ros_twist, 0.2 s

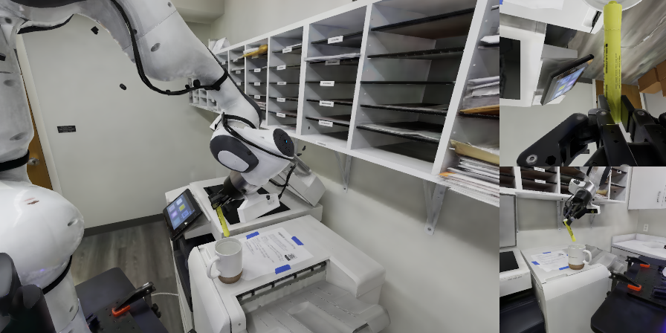R 448 73 234, 2 71 -70, -100 6 3, 18. Camera 11 -466 592, 70 64 -32, 68 -74 0

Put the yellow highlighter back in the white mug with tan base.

twist: {linear: {x: -0.025, y: -0.024, z: -0.016}, angular: {x: 0.01, y: 0.01, z: -0.01}}
gripper: {position: 0.000}
